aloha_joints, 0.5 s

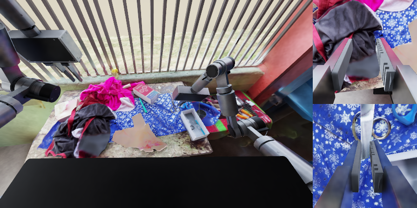R joints 153 -90 -111 -80 32 120 31, 547 -145 99, 25 19 -95, 8 -98 -18, 8. L joints -166 -84 117 -102 -64 150 -67, 501 331 337, 15 0 -99, 0 -100 0, 23. Torso joints 648. Base. Head 0 52. Camera 145 0 611, 62 0 -78, -1 -100 0
[-2.895, -1.468, 2.033, -1.773, -1.124, 2.625, -1.165, 0.25, 2.679, -1.565, -1.945, -1.403, 0.550, 2.093, 0.538, 0.09, 0.648, 0.000, 0.000, 0.000, 0.000, 0.900]

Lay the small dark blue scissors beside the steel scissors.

[-2.895, -1.468, 2.033, -1.773, -1.124, 2.625, -1.165, 0.24, 2.711, -1.857, -1.828, -0.973, 0.120, 1.896, 0.444, 0.00, 0.648, 0.000, 0.000, 0.001, 0.000, 0.899]
